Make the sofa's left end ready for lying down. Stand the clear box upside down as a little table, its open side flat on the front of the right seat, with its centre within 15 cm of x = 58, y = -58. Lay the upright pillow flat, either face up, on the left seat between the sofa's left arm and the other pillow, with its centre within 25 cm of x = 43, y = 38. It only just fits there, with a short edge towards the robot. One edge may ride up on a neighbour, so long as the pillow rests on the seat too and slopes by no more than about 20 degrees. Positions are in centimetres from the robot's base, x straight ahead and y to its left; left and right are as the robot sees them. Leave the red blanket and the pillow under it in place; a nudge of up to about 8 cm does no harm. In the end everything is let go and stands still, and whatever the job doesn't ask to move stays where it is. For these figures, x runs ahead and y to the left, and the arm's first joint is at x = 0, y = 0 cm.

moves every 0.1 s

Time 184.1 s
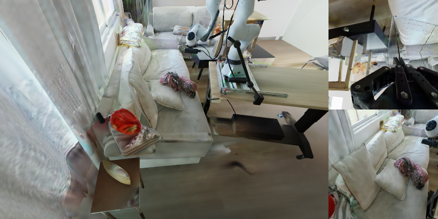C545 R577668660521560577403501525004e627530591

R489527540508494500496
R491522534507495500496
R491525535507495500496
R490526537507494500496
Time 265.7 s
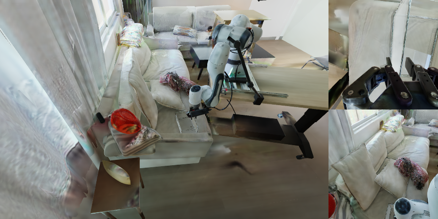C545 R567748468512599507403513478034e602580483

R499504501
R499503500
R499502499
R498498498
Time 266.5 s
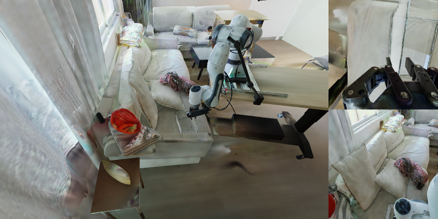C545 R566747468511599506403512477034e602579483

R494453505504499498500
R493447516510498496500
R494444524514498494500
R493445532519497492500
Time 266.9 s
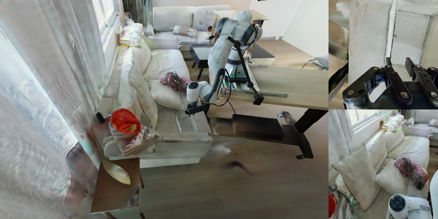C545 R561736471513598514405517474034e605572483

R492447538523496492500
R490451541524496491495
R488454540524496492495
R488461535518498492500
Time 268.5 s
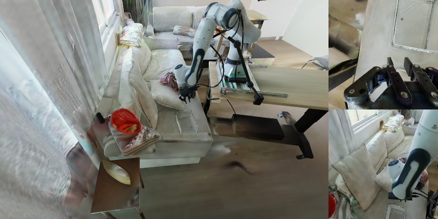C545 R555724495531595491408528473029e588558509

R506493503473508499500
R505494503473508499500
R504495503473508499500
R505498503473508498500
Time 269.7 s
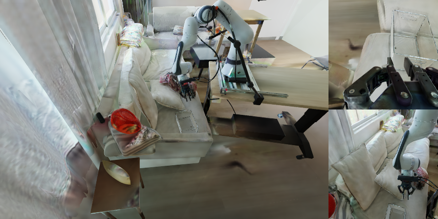C545 R558725500527566430404514476029e573568554

R497501495487505499500
R496500494491504499500
R496499492494503499500e499508507
R497497491496502499500
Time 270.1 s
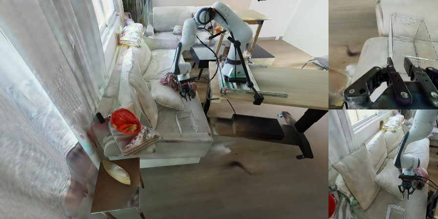C545 R557726501525561425403513478029e573571560

R498497492497501499500
R499497494
R499498496
R500499498
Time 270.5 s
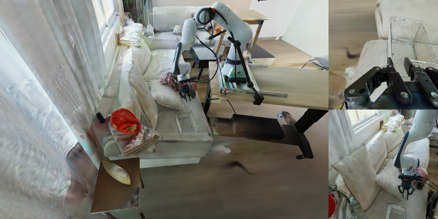C545 R557725499525559423403512478029e572572560

hold
hold
hold
hold
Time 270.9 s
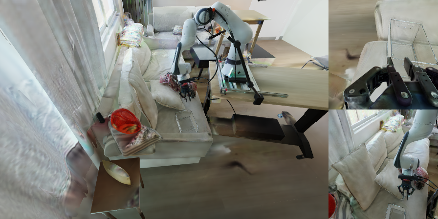C545 R557725499525559423403513479029e572572560

hold
R502504496
R503508492
R507517480501501501500
R510525471
R509523474
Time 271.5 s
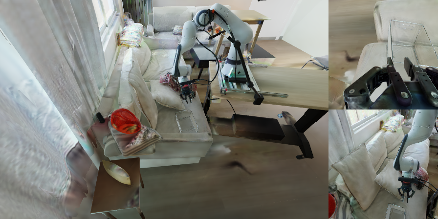C545 R559728494524558422403513480029e571575558

R510527471503500502500
R509528470503501503500
R506524474503501503500
R506524475502500503500
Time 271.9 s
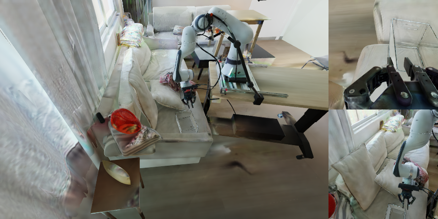C545 R563734485523559423403513481029e570582554

R504523478502500503500
R501518483502500503500
R501517485502501502500
R500515487
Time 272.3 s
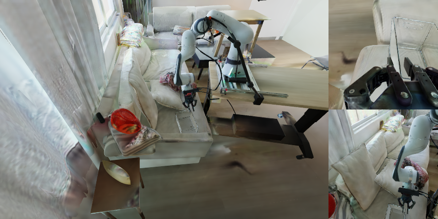C545 R564739481523559423403513481029e569587552

R500512489
R500511490
R500510490502500502500
R499510491502500502500
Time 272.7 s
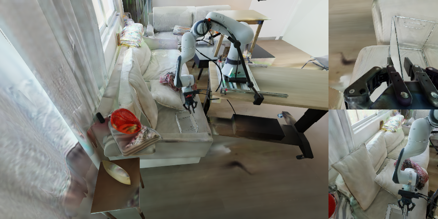C545 R565742478522559422403513482029e568590551

R499509491502499502500
R499509491502499502500
R500508492502500502500
R499507494502500502500
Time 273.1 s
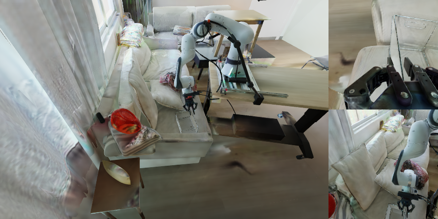C545 R565744476523559422403512481029e568592550

R499505496502500502500
R498503497502500502471
R498502498502500502471
R498501498502500502475
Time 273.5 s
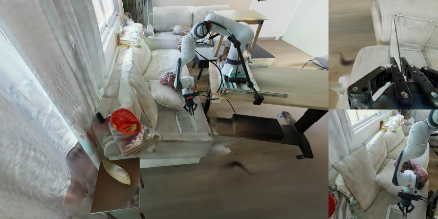C545 R565745475522559422403512481012e568593550

R498501498503500502484
R499502500502500501493
R501502502502500500495
R502501503501500500495
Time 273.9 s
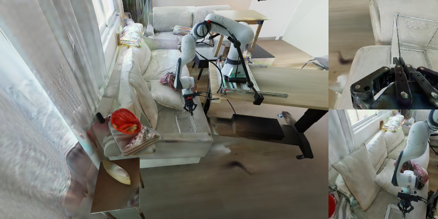C545 R564745474522560423402511481005e568593550

R502501502501500500495
R502501503
R502501503
R502501503
R502501503
R502501503
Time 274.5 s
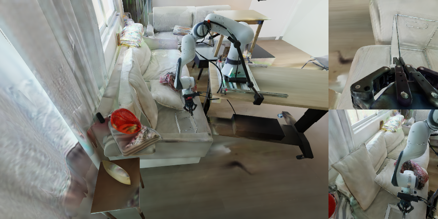C545 R564745474521561424402511481005e568593550

R502501503
R502501502
R502501502
R502501502
R502501502
R502501502
R502501502
R501498503
R501495503
R499487505
R497480506
R495467508
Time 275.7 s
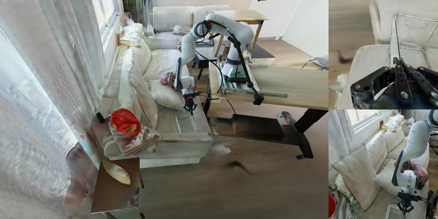C545 R564744475521562424402511482005e568592550

R492455508
R489441508
R487430507
R488421508
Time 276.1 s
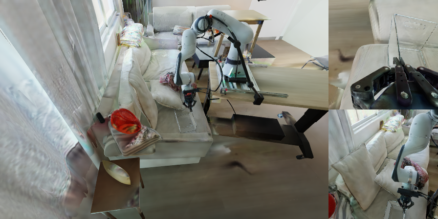C545 R561736480519563425402510483004e569583553

R491415509498498499496
R497429505497498498496
R500428511499498499496
R502425516501498499496
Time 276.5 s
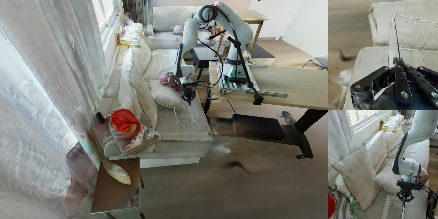C545 R558721485518565427402510484004e574567554

R502419523505498501496
R502430517503498500496
R502426521506499502496
R504424527510499503496
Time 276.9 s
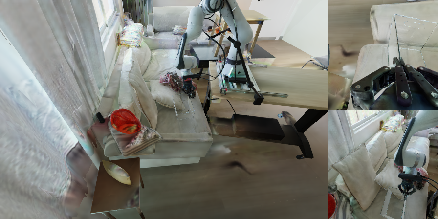C545 R557707492516571431401508485004e582551553

R504420535515500505496
R504434527513499504496
R504432531515500505496
R505431535517500505496
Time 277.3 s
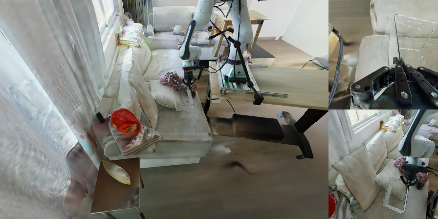C545 R556692503512580442401505487004e596534550

R505430544520500506496
R505428550521501507496
R506434549520501507496
R508442545517501507496
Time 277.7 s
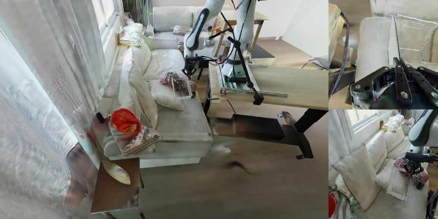C545 R555677518506591459401501488004e615521547

R508451542515501506496
R508463528511501504496
R506468529510501504496
R505470532511501504496
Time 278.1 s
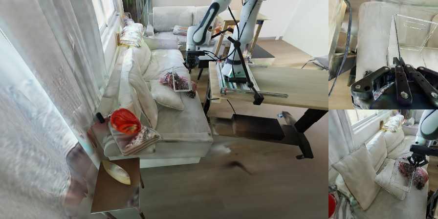C545 R557669529501596470401498489004e628516545

R504470539512501505496
R503472532510501504496
R503471534510502505496
R503471537511502505496
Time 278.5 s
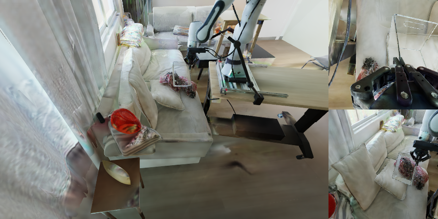C545 R557665540498598480401495489004e636515545

R503470542513502505496
R503473535510502504496
R504474536511502504496
R505475538512503504496
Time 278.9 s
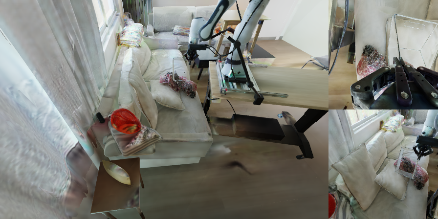C545 R558661552494599490401493490004e643514544

R505474543514503503496
R505477534512503503496
R505478536513504502496
R507480538514504501496
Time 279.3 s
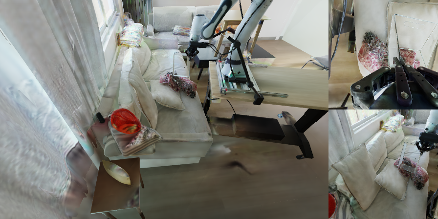C545 R559657563492600501401492491004e647514542

R508480545516505501496
R506482536513505501496
R507484538514506500496
R508485541515506499496
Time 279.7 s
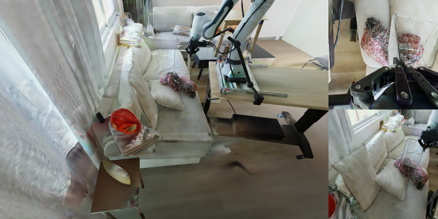C545 R561655573493599510400494494004e649514539

R509485547517507498496
R507486539514506499496
R507485541515507499496
R506485543516508498496
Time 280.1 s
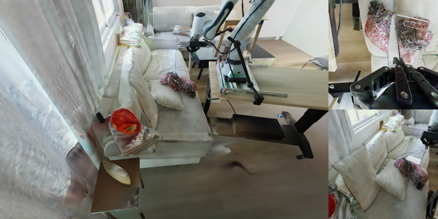C545 R565655586497597523400497500004e647514536

R507484550518508498496
R504484542515507498496
R504484544515507498496e492501494
R504484547516508498496e490501498
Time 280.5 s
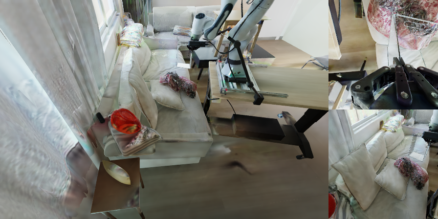C545 R568654597501594535400499506004e643515535

R505484552518509497496
R503486544515508497496
R503487545515508497496
R503486548516508496496
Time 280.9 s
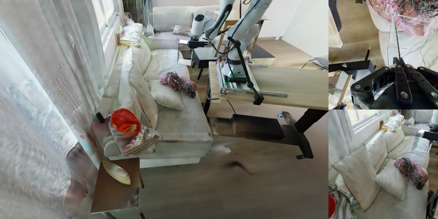C545 R571653608505589545401500512004e639515537

R505485555518509496496
R503486547516508496496
R502486549516508497496
R501486551517509497496
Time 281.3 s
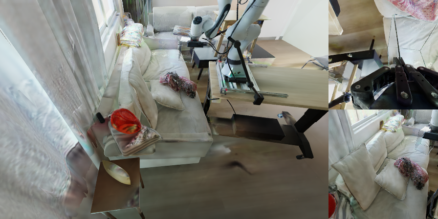C545 R574653620512583555402502518004e635515542

R502485557519509497496
R499485549516508498496
R497490550515507498496
R497493553516506498496
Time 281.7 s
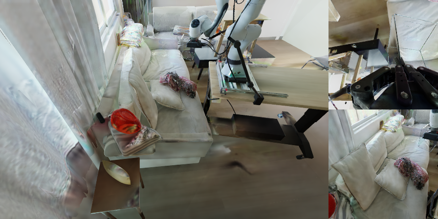C545 R577653631518576563403503524004e633515553

R497495557517505498496
R495502559516504499496
R492508559515503500496
R491512558515502501496
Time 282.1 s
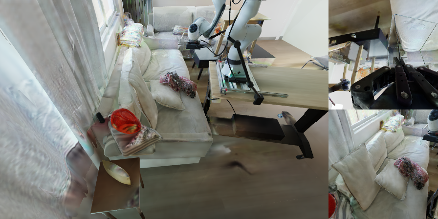C545 R579656643522568571404503526004e633519571

R490518556513501501496
R488522554512499501496e489532562
R486524553512498501496e487534556
R486514544511498501496
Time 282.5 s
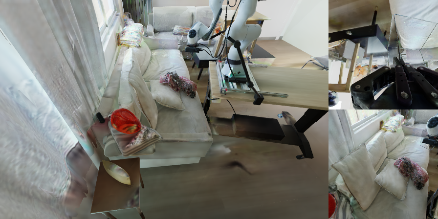C545 R579666654520564574403503525004e632527589

R485513543512498501496
R485513545512497501496
R484515549513496501496
R486511544512497501496
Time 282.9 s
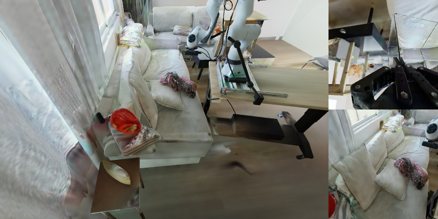C545 R577675661518562576402502521004e630535599

R486513545512497501496
R486515547513497502496
R485517550514496502496e493538531
R486511545513497502496e496533526
